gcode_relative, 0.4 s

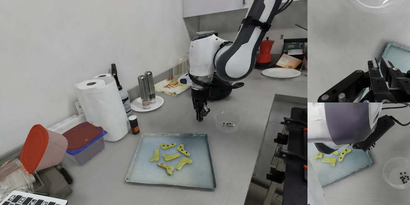R 497 44 86, 4 -3 -100, -74 67 -5, 12. Camera 251 594 488, 60 -66 -45, -77 -62 -13

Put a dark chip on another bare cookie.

G91 G1 X-26.2 Y-40.0 Z3.8 A-0.4 B-0.7 C3.6 S12.3
